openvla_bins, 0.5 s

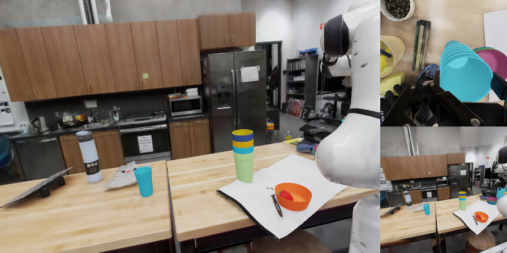R 762 -22 905, 10 97 24, -93 18 -33, 74. Camera 479, -10 -97 -24

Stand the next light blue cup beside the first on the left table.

121 68 114 128 128 128 98
